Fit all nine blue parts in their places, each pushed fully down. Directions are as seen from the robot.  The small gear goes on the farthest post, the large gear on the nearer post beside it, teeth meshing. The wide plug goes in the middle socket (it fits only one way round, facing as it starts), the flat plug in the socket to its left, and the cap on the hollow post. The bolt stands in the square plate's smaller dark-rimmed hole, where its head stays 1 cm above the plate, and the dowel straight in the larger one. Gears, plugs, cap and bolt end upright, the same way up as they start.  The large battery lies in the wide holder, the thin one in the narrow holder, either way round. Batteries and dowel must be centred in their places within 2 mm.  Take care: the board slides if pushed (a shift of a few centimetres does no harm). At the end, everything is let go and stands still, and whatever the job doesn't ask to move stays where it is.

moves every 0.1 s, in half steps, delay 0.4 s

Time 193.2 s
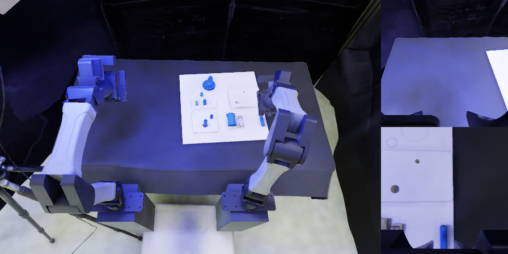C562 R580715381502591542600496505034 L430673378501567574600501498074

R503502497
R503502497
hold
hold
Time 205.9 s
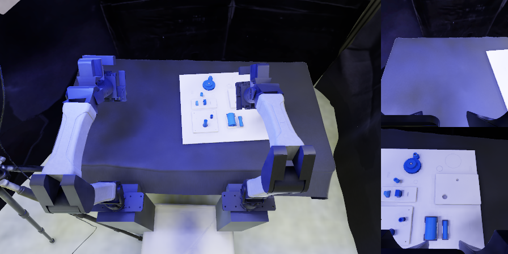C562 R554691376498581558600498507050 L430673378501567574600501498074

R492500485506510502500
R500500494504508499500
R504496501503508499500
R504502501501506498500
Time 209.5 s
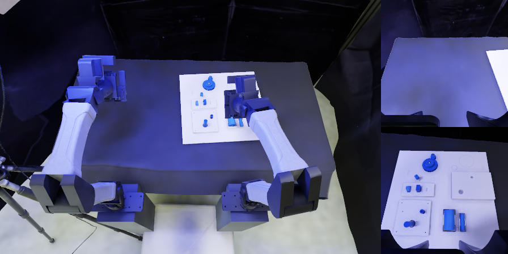C562 R543691368495578563600500508050 L430673378501567574600501498074

done
